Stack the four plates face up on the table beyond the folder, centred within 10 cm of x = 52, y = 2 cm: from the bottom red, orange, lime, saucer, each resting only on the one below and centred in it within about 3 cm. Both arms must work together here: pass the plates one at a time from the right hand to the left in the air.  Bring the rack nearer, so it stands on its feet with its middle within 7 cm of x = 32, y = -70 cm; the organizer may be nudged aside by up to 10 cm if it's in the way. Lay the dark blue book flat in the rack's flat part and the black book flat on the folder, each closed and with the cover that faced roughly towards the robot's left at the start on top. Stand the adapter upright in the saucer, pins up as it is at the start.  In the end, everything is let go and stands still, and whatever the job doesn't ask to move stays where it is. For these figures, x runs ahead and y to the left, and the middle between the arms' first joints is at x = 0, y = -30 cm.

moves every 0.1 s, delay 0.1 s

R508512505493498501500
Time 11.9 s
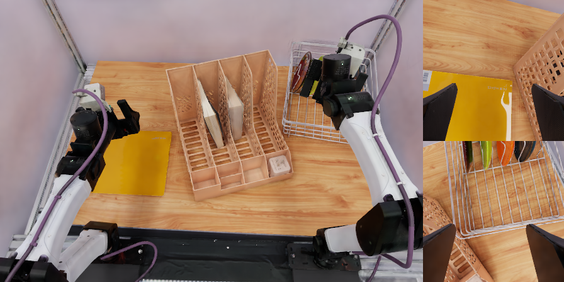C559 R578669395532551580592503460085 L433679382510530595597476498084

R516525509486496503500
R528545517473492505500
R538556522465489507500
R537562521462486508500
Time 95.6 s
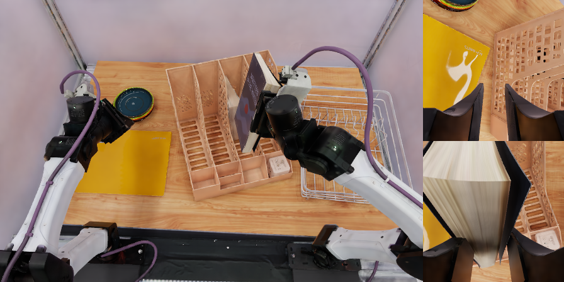C559 R531652364489540591595530498036 L440680374518558580584448519023

R590526494478533544490 L552515473497545527500
R584530494479529545490 L553513478499544525505
R580530494480526546490 L554515481499544525500
R572531496483521546490 L553516483500543525505
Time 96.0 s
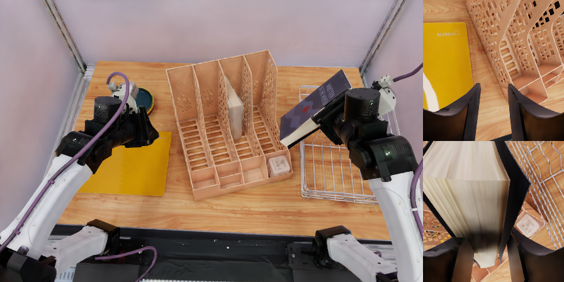C559 R570658364512556582564559450036 L458680366539562568592469476029

R565531499486518546490 L554516483501543525500
R557534502489514545490 L560518485502542523505
R554533503492512542490 L566521486502542522500
R535537503498507531490 L571527491501537519500
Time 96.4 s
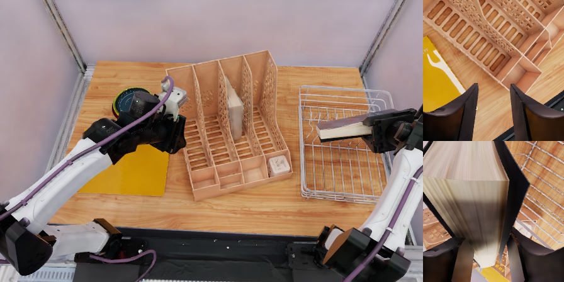C559 R601671363510575565513564424036 L478681361553569550576488437034

R520542504502503522490 L573531495500533517500
R499547504504498513490 L573534499499528513500
R490553505505496510490 L575533502499525509500
R489544505505496507490 L576533503499523506500
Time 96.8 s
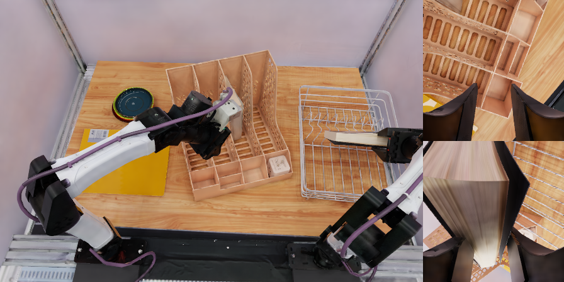C559 R612687362501579561493561421036 L503688359556576532552497415035

R492531506505496504490 L579531502499523505500
R494512507506496503490 L576534502499521504500
R494503507506496503490 L572537501498520504500
R491501505505496505490 L555544501497514505500
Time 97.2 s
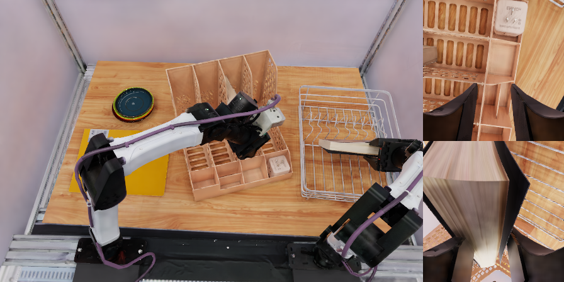C559 R612696362501579562493562422036 L529695361560578521534500406035

R488503502503497506490 L542548502497510505500
R487504501502497507490 L524545499497506505500
R487504500502497507490 L516537499497504504500
R488503500502497507490 L510524499498503502500
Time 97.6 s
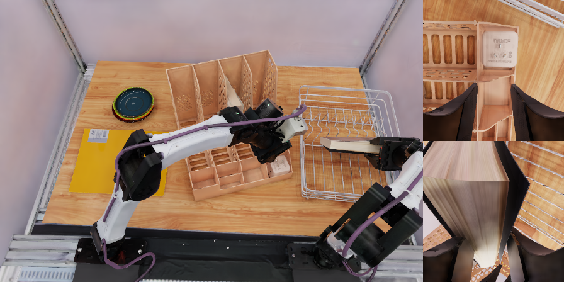C559 R612696363501577564494563423036 L542706363559580515526499403035

R491501500502498505490 L507515499499503501500
R494500500501499503490 L503513498499503501500
R497500500 L501513497498503502500
L500514496498503502500
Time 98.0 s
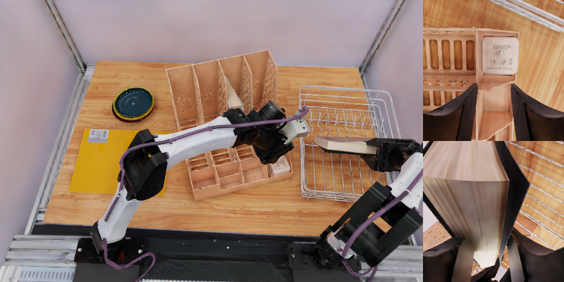C559 R609697363496576565493564424036 L544708363559579515526500403035

L500514496498503502500
L500514496498502502500
L499513497498502503500
L498511497498501503500
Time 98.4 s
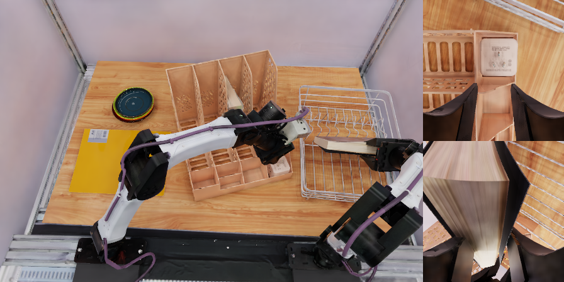C559 R609697363495576565493565424036 L545709363560579514524499403035

L498506498
L498501498
L498498498
L498498499
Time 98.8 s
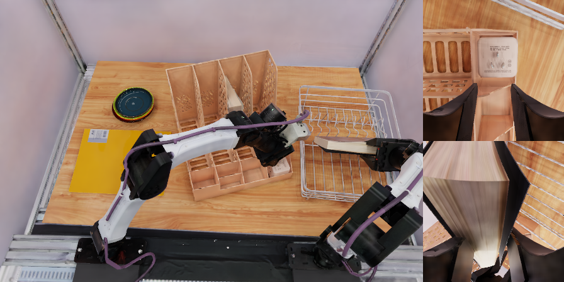C559 R609697363495576565493565424036 L545711363558580512523498403035

L498498499
L499498500
L500497500
L500497501
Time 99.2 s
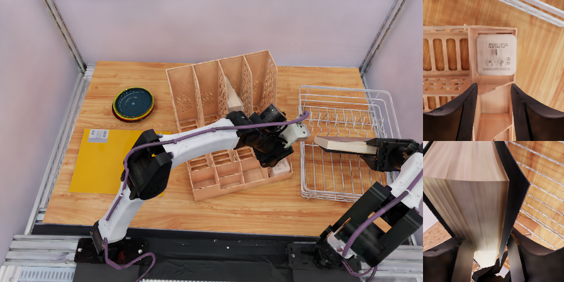C559 R609697363495576565492565424036 L544712362557581512523498403035

L501496501
L501497501
L501497501
hold
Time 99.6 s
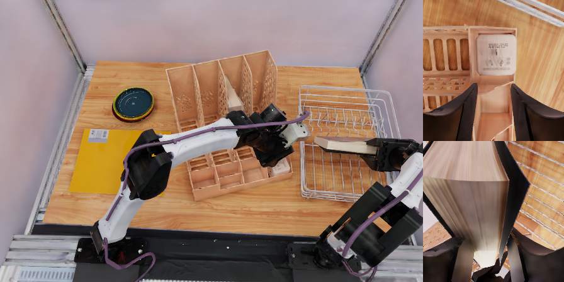C559 R609697363495576565492565424036 L544711362557581512523498403035

hold
R500507498501500500490 L507504501
R499514497503500500490 L514508501
R498520496505500499490 L519514502
R500521497507500499490 L518524502
R503516500509500497490 L512528502
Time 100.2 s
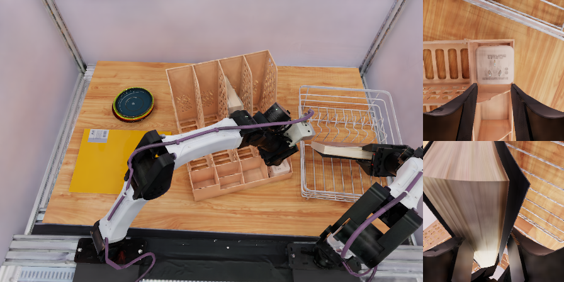C559 R608703361495577564491563423036 L548711362559580512521499402035

R504513502511500496490 L509524504
R504511503511499496490 L507514505
R504512502509499496490 L507506506501497498500
R504511502501501497507 L505503505501497498500
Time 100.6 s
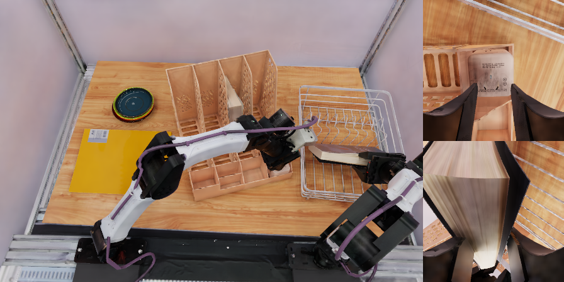C559 R607708360495572570490569428036 L550717362557581510521498402035

R504511502494502496500 L504503504501497499500
R504512501488504496528 L503504504
R505513500484505495527 L503504504
R506516498480505495532 L503504504
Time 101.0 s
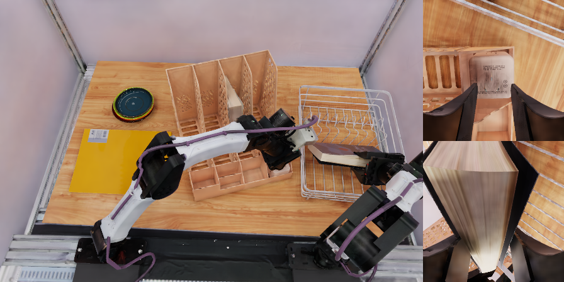C559 R607710361497572569490569428052 L551717362558581511522498402035

R507519496477506495513 L502504503
R507523494475507495517 L501503501
R506526491474508494509
R506527489475507493508
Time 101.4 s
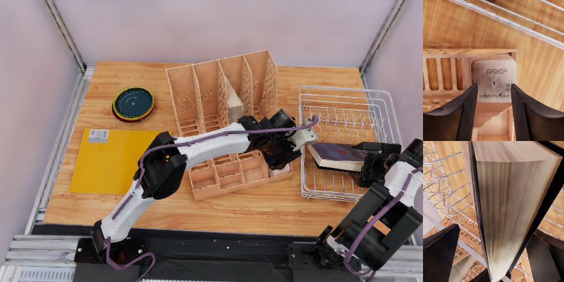C559 R607713362501582557491557418080 L551718363558581513524498403035

R507527487476507493500
R508525486477506493500
R508523485478506493500
R509516485480504493500
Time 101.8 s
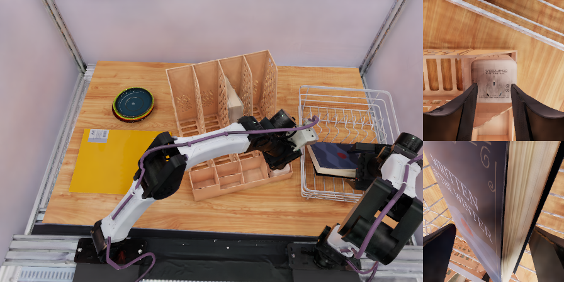C559 R606719359506591540489541409085 L551718363558581513524498403035

R509512485481503494500
R509502486483503494500
R508497486483502495500
R506484485486501495500
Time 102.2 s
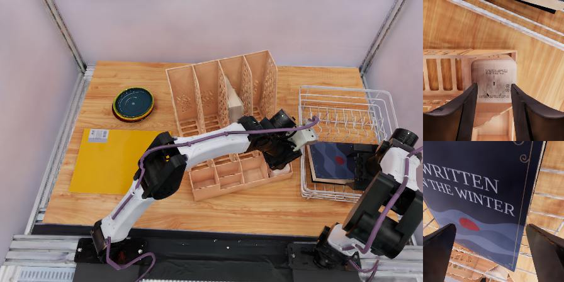C559 R606720358508595530489531406085 L551718363558581513524498403035

R505474485488500496500
R504458485492494495500
R502446484495489493500
R500445482497485492500
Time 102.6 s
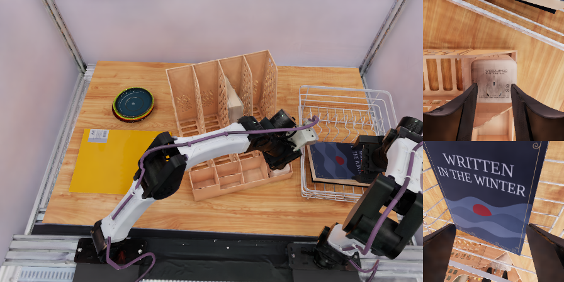C559 R608709359511595529491530405085 L551718363558581513524498403035

R498450481497483492500
R496468480495485495500
R498481481493488497500
R499496482492492499500
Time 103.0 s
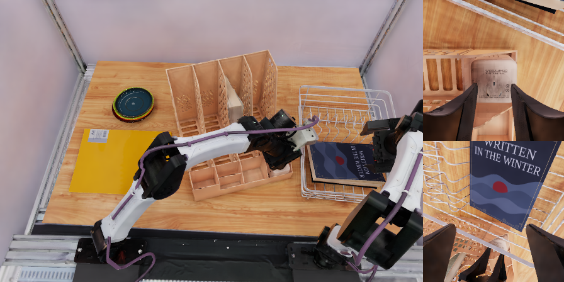C559 R607691359514591538507537407085 L551718363558581513524498403035

R500502484491495499500
R502506487492497499500
R503506489493498498500
R504505490493499498500
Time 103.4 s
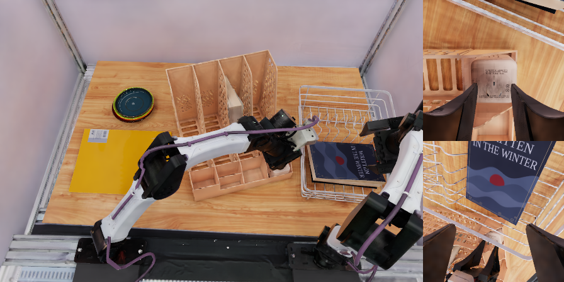C559 R606689357512592537511536407085 L551718363558581513524498403035

R504505490493499498500
R505504491494500498500
R505505494495501498500
R505505496496501499500
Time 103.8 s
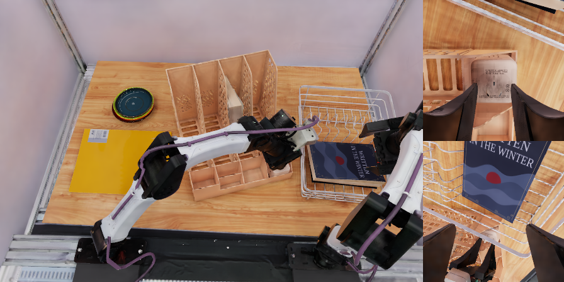C559 R606689356512593535513534407085 L551718363558581513524498403035

R503504498
R502502499
hold
hold
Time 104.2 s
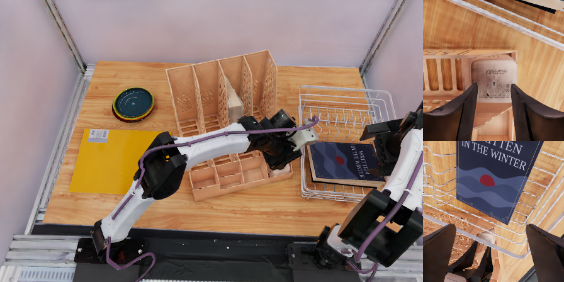C559 R607691355512594532513530406085 L551718363558581513524498403035

hold
hold
L499500500500500500464
L499500500500500500464
L499500500500500500478
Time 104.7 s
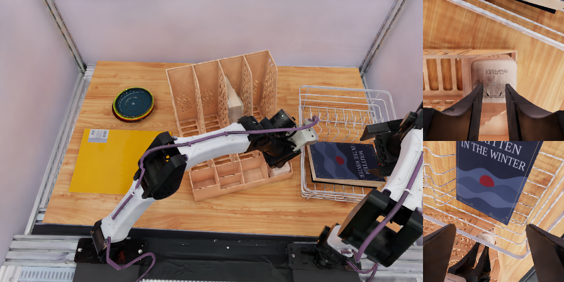C559 R607691355513594532512530406085 L551718363558581513524498403020

L500500500500500500483
L500500500500500500483
L500500500500500500483
L500491500
L500481500
L499469500
L500458500
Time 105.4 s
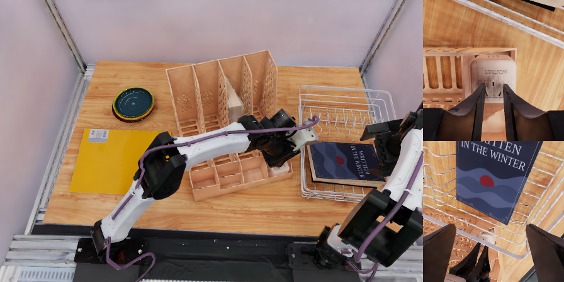C559 R607691355513594532512530406085 L551717363557581512524498403017

R489494501504494495500 L495445498
R478489500508489491500 L489439494
R458482499515479483500 L473436491499498500490
R444480497518471478500 L459436490499495501490
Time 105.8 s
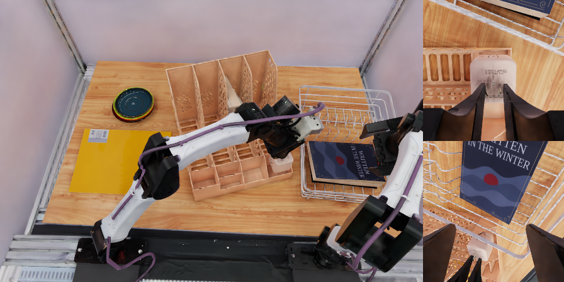C559 R604688355516591538518535408085 L551702363558580513524499403017

R438481497519467475500 L434449489499489501490
R441480500520468473500 L417454491500483499490
R442485505520469472500 L404463497501478498490
R443488508520471471500 L410463506505475495490
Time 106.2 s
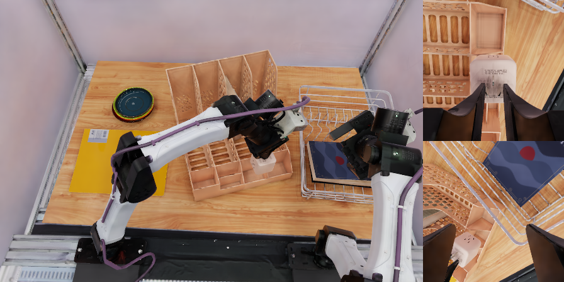C559 R581678353516575564559545433085 L532692357552584513530496405017

R442492515522473470500 L418469510506475494490
R441494522524476470500 L419478509505475495490
R437502531526479471500 L417483510504474496490
R434503538528480472500 L415485511504472497490
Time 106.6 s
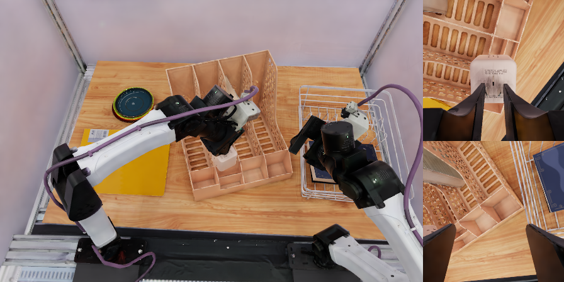C559 R556675354501556583589537474085 L504685357549583527551497414017

R431508544528481474500 L414487515504470497490
R426508546528480476500 L412491515503468498490
R429508549526481480500 L410496517501466500490
R432507550524481484500 L410500518500465501490
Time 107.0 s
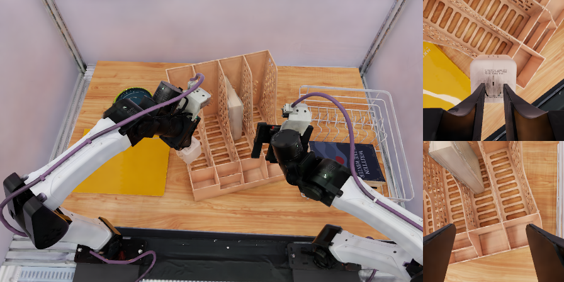C559 R534682364491540591599512504085 L477680362542580543574498433017

R450507552520487491493 L411502520499465501490
R462508551515490496493 L411504519499465501490
R476507541511494500493 L414506524499466501490
R485505533507496501500 L418507528499468501490
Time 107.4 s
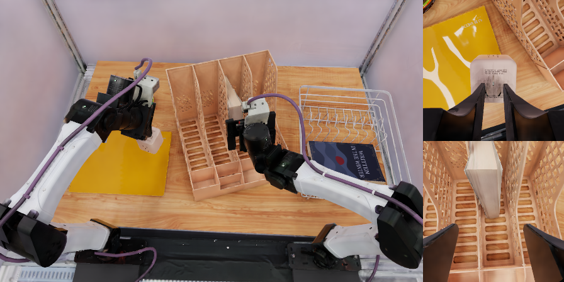C559 R519689379485530594599498517078 L449680370523580555594498465017

R487497518506496503500 L431512542499473501490
R489492509505496503500 L442517558500478500490
R491490505505497503500 L462519577502487500490
R493492504504498503500 L475513590506492500490
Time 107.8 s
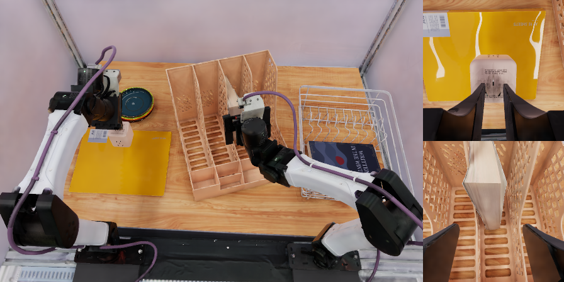C559 R517691385483528595598497519077 L427687380505584553600498494017

R494494503503498502500 L487509595509497500490
R495495503503499502500 L492509595510499500490
R496497502 L495512586509500500490
R497499501 L496515577508500500490
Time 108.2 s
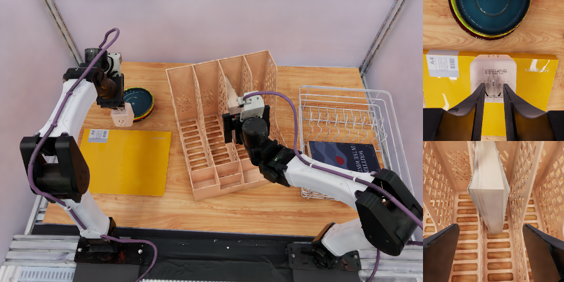C559 R516689385481525595598498520077 L424696406503585553600498498017

L499518564507500500490
L502519556507499501490
R500502499 L503514544507499501490
R500502499 L504508536507499501490
